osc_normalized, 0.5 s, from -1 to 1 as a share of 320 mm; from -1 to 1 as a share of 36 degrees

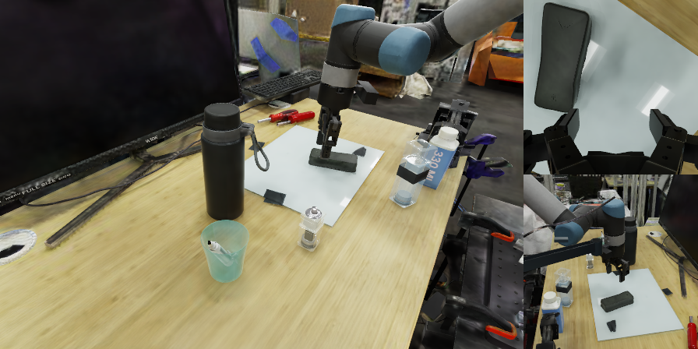R 540 -61 90, 4 7 -100, -52 85 4, 68. Camera 303 581 450, 45 -70 -56, -83 -56 4

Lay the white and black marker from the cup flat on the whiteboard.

[-0.115, 0.399, 0.142, 0.172, -0.143, 0.660, -0.59]
